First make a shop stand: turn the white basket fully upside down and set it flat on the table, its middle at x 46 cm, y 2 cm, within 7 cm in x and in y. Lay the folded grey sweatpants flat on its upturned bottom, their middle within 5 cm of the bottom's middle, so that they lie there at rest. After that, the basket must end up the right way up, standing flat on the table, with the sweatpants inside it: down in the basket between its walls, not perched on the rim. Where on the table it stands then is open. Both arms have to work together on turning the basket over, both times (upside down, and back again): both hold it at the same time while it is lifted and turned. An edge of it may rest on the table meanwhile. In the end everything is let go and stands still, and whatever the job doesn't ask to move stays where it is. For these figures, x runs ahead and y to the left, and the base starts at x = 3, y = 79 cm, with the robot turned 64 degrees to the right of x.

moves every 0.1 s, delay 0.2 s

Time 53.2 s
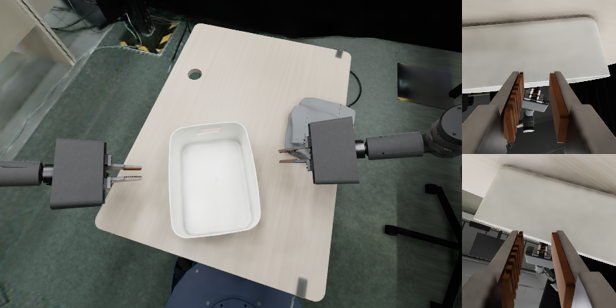C567 R530623301413548510507532405018 L448623290584552517486490598017 E500567

hold
R505499501497503501500
R510498502493505502500
R522495506485510504500
R532493509479515506500
R540493512475518507510
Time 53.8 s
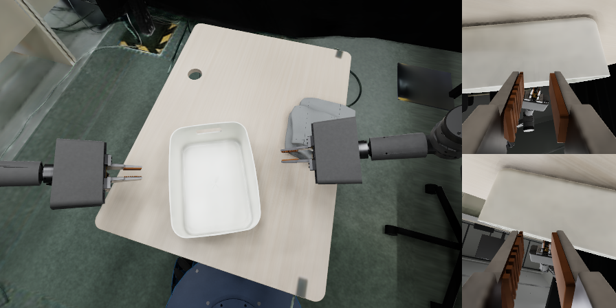C567 R534622301412546511498520402018 L448623290584552518486490598017 E500567

R543494513473519508510
R544499513473519508514
R545502513472519508511
R546504513472519508514
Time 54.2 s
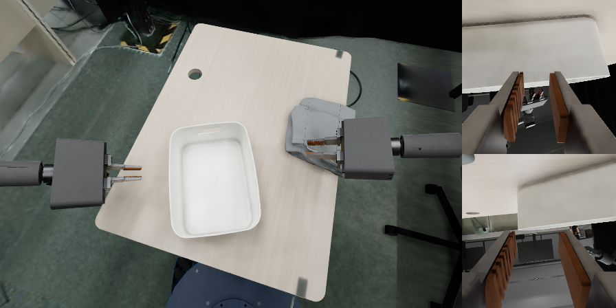C567 R551620306411541518471480406035 L448623290584552517486490598017 E500567

R547505513473519508511
R546506513473519508512
R546506513473519508509
R543511512474518508500
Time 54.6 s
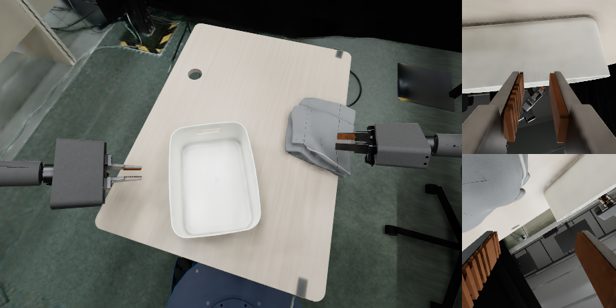C567 R570622312412540527453440435056 L448623290584552517486490598017 E500567

R540516511474517507500
R534524509475516507500
R530531508477516506500
R525533507479514506500
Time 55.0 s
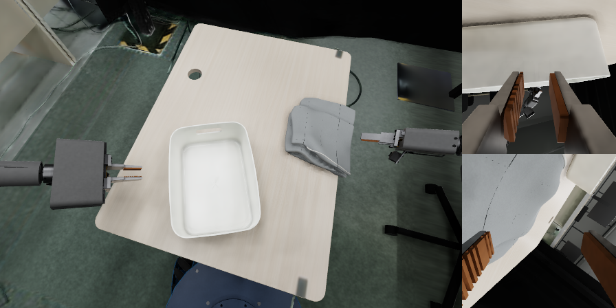C567 R588628316416542534449417477058 L448623290584552517486490598017 E500567

R522532506481513506500
R514523504487509504500
R508514502492505502500
R503506500496502501500
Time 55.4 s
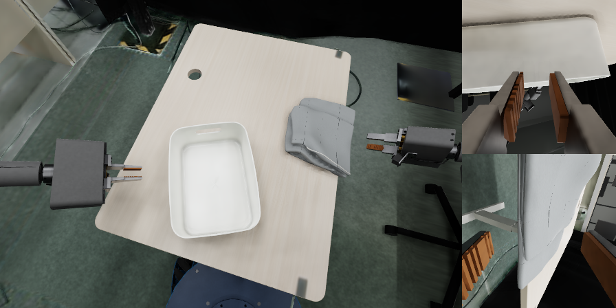C567 R595640318419545538454412508058 L445624290584552517486490599017 E500567

hold
hold
hold
R493503503
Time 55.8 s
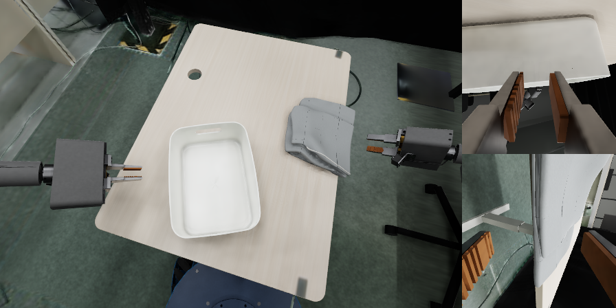C567 R596643319420546538456411514058 L445624290584552517486490599017 E500567

R486506506500499500500
R477509509500498500500
R471511511500497500500
R477509509
R485507506
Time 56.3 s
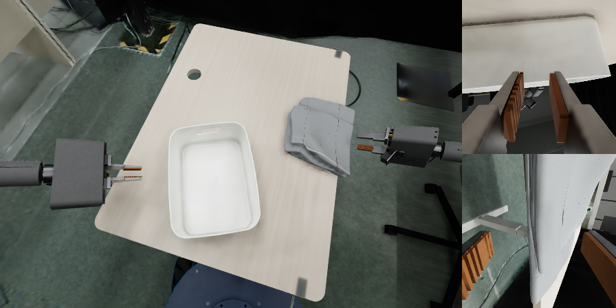C567 R588646322419546536456411513058 L445624290584552517486490599017 E500567

R492504503500500500460
R495501501500500500460
R499500501500500500466
R500499501500500500478
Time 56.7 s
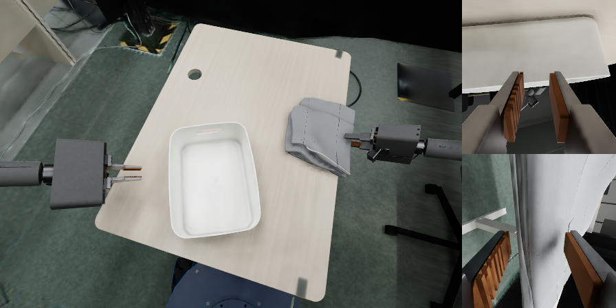C567 R586647325419546535455411512022 L448623290584552517486490598017 E500567

R499497500500500500490
R500497500500500500490
R500498499500500500490
R500498500
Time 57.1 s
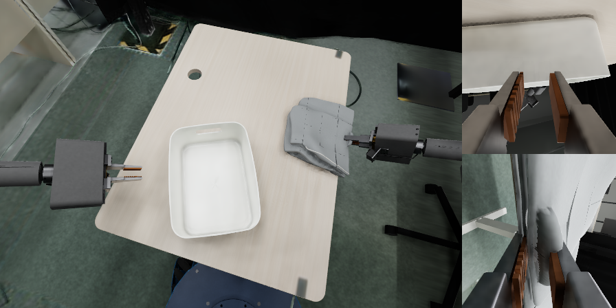C567 R586647325419546535455411512011 L448623290584552517486490598017 E500567

R501498500
R501498500
hold
hold
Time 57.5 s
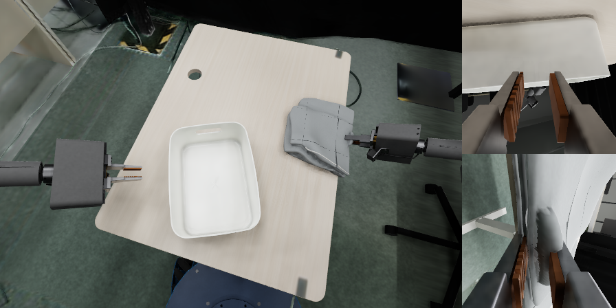C567 R586646324418546535455411513011 L448623290584552517486490598017 E500567

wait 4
R499496500
R498492501500500498490
R494483502499500496490
R491476502499500495490
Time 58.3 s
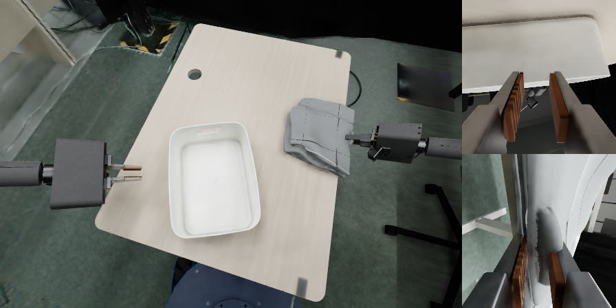C567 R585645324419547535455412513011 L448623290584552517486490598017 E500567

R485468505499499494490
R479463507499499493490
R469458509500500492490
R463456511499500492490
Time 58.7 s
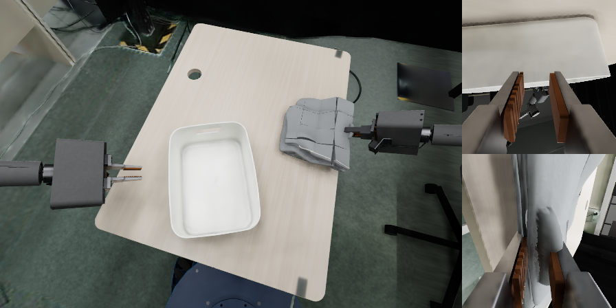C567 R576633325423555533448416516011 L445624290584552517486490599017 E500567

R460456512500498493490
R459457511501496494490
R464454508501495496490
R469452506500494497490
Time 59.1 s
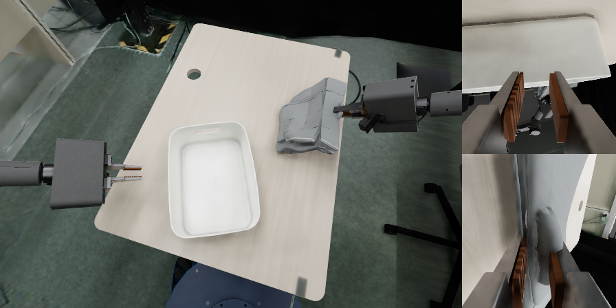C567 R561615331429563532439422518011 L445624290584552517486490599017 E500567

R475449502500493499490
R480447498501492500490
R481451491501491500490
R479457486500491500490
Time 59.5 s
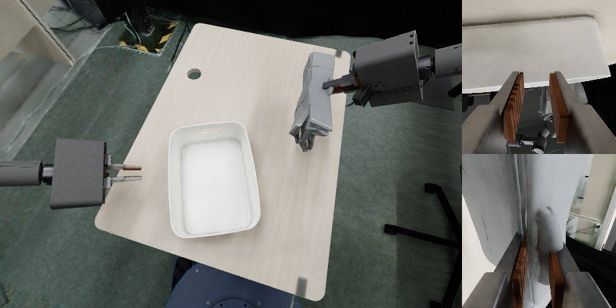C567 R550594331428565524436424511011 L445624290584552517486490599017 E500567

R471468480500492500490
R464476476501492500490
R456487471501493500490
R450495467500494500490
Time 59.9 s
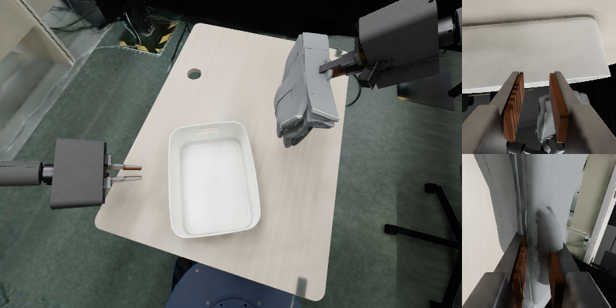C567 R539580324425565516435424503011 L445624290584552517486490599017 E500567

R447500464500494500490
R446502464500494500490
R445502465501494500490
R445502464501494500490
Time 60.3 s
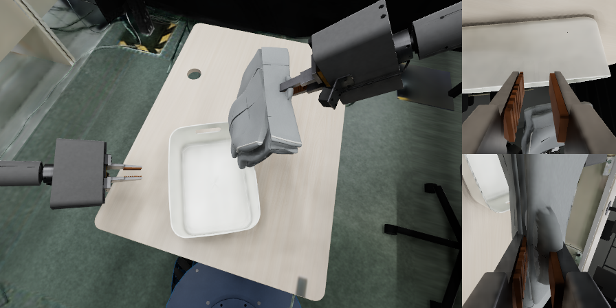C567 R517579310424564509435424499011 L445624290584552517486490599017 E500567

R451502467500495500490
R456502471500496500490
R464502477501496500491
R471501480501496500491
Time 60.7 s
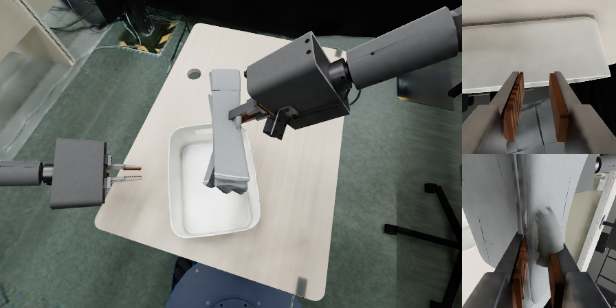C567 R496580297424564505435424495011 L445624290584552517486490599017 E500567

R482501488
R489501492
R495500497
R498499499
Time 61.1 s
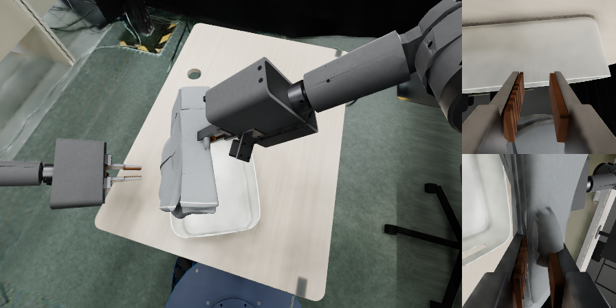C567 R487580291424564502436424492011 L445624290584552517486490599017 E500567

hold
hold
hold
hold
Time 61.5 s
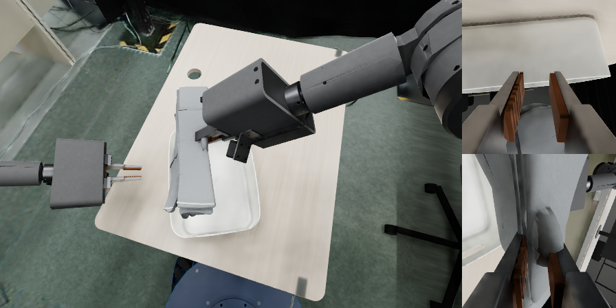C567 R487580291424564502436424492011 L445624290584552517486490599017 E500567

hold
hold
R499507499
R499513500
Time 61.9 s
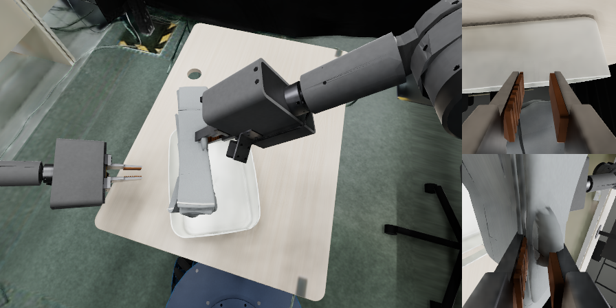C567 R487580291424564502436424492011 L445624290584552517486490599017 E500567

R497526499500500498491
R494537499
R488541497500499497492
R483541497500500496492
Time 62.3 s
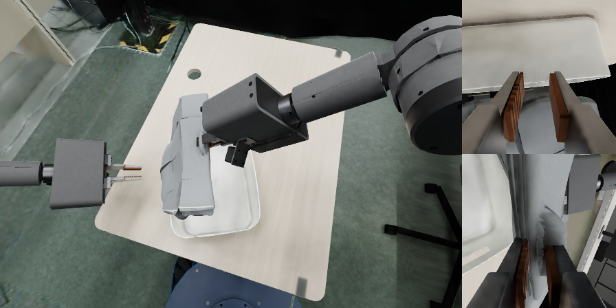C567 R485590290425566502434425491009 L445624290584552517486490599017 E500567

R484541496500500495492
R487540496500499493492
R503535498501499490493
R519530500502500487492
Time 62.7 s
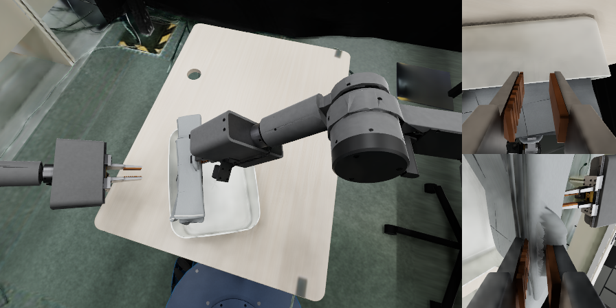C567 R480608290430572503428431491009 L445624290584552517486490599017 E500567

R532527504502500483492
R537524505503500481492
R535527505503500479492
R532530505503500477492
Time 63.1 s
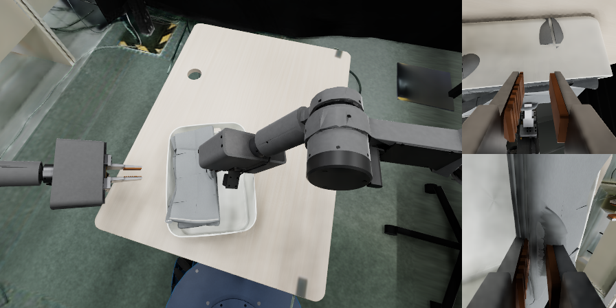C567 R491620291449586505414450489009 L445624290584552517486490599017 E500567

R523530502503500480492
R516528501502500483492
R508519499501499489492
R502511498501499495492
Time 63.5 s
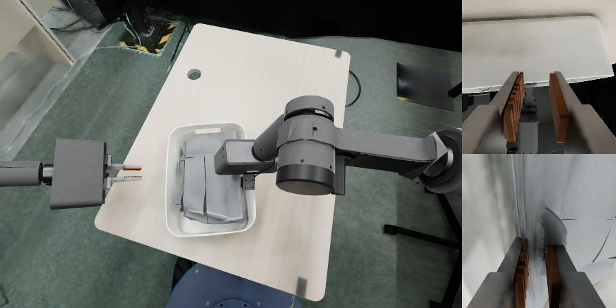C567 R502632293477597508403478488009 L445624290584552517486490599017 E500567

R500505500
hold
hold
hold
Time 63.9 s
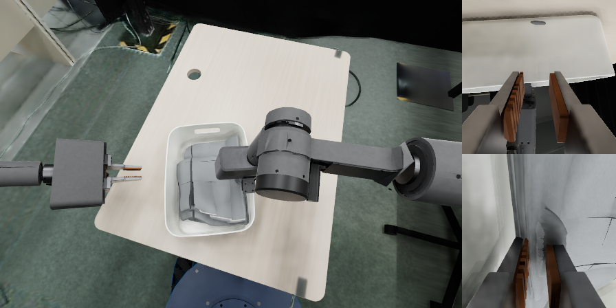C567 R503635292481598509402483487009 L445624290584552517486490599017 E500567

R500500500500500500514
R500500500500500500514
R500500499500500500506
hold
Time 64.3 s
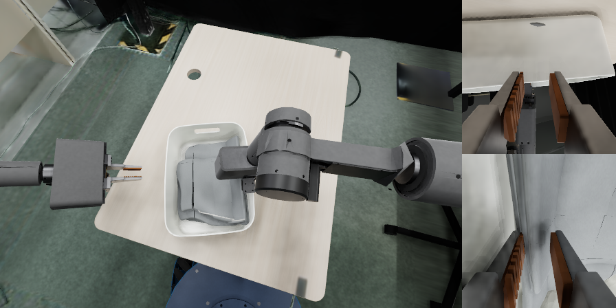C567 R503635292481598509402483487019 L445624290584552517486490599017 E500567

hold
hold
R500499500
hold
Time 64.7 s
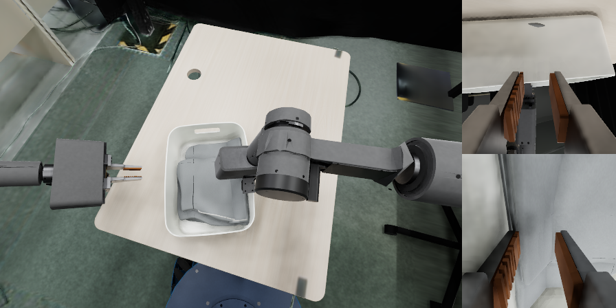C567 R503635292481598509402483487023 L445624290584552517486490599017 E500567

R502491499
R504482498
R506472498
R507465498
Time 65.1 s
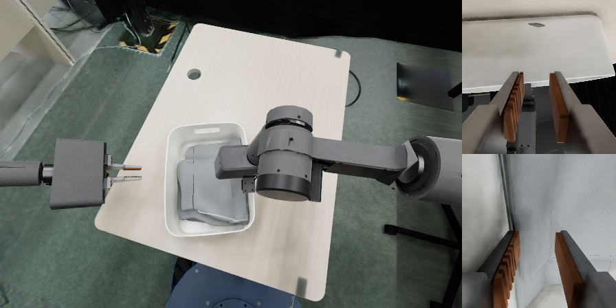C567 R504631292481598509402482487023 L445624290584552517486490599017 E500567

R514463501499500505500
R520464504499500509500
R530467509498501515500
R536469511498501520500
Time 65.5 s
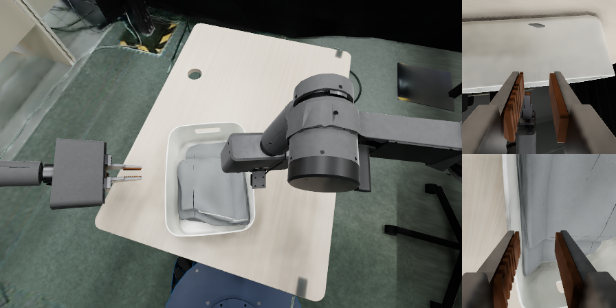C567 R511616292475596508404476487023 L448623290584552518486490598017 E500567

R531477511498502516500
R521485508498502510500
R509493503499501505500
R503498501
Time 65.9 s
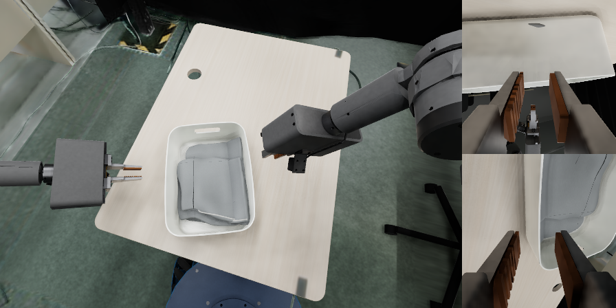C567 R521607295454589505412455489023 L446624290584552517487490599017 E500567

hold
hold
hold
hold
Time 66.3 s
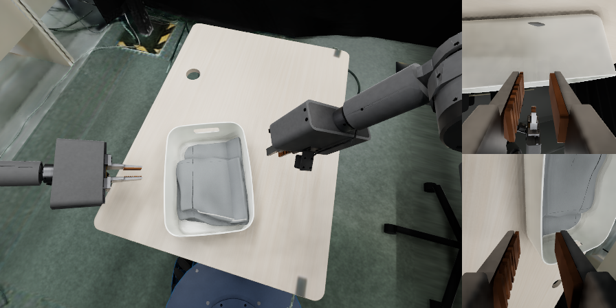C567 R521607295453588506412453490023 L445624290584552517486490599017 E500567

hold
hold
hold
hold
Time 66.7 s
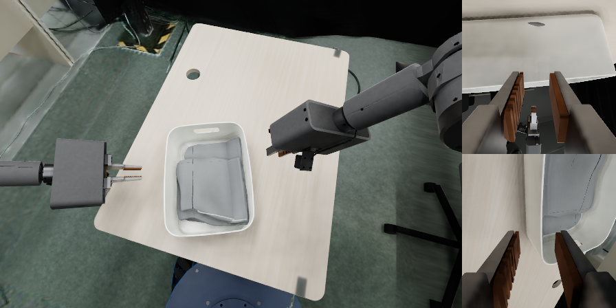C567 R521607295453588506412453490023 L445624290584552517486490599017 E500567

hold
hold
hold
hold
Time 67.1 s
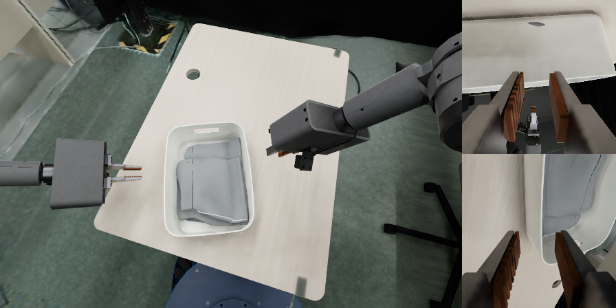C567 R521607295453588506412453490023 L445624290584552517486490599017 E500567

hold
hold
hold
hold
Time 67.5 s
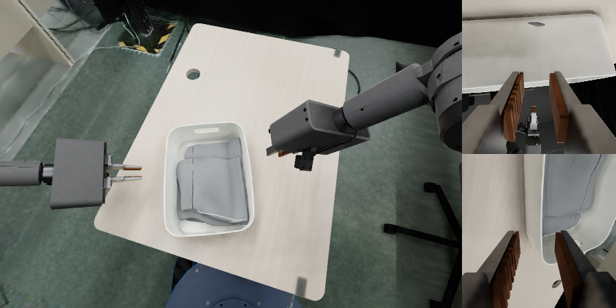C567 R521607295453588506412453490023 L445624290584552517486490599017 E500567

done
